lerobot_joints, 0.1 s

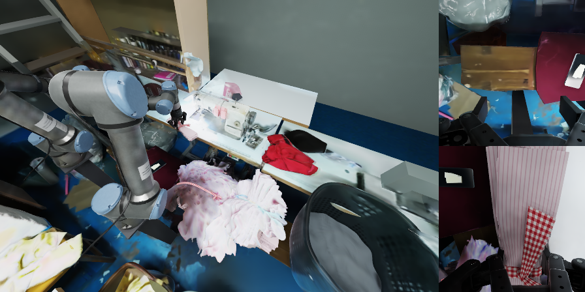R joints -58 -112 -107 -51 90 -52, 547 -110 103, 0 0 -100, 99 -13 0, 42. L joints -59 -78 -139 -54 90 25, 345 347 141, 0 0 -100, 9 -100 0, 87. Camera 66 -757 855, 52 34 -79, 56 -83 1
{"right_j1.pos": -58.2, "right_j2.pos": -111.9, "right_j3.pos": -107.5, "right_j4.pos": -50.8, "right_j5.pos": 90.4, "right_j6.pos": -51.8, "right_grip.pos": 48, "left_j1.pos": -58.7, "left_j2.pos": -77.7, "left_j3.pos": -138.6, "left_j4.pos": -53.6, "left_j5.pos": 90.2, "left_j6.pos": 25.3, "left_grip.pos": 100}

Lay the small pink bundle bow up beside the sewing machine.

{"right_j1.pos": -60.5, "right_j2.pos": -112.5, "right_j3.pos": -103.6, "right_j4.pos": -54.2, "right_j5.pos": 90.3, "right_j6.pos": -63.7, "right_grip.pos": 2, "left_j1.pos": -58.7, "left_j2.pos": -77.7, "left_j3.pos": -138.6, "left_j4.pos": -53.6, "left_j5.pos": 90.2, "left_j6.pos": 25.3, "left_grip.pos": 100}
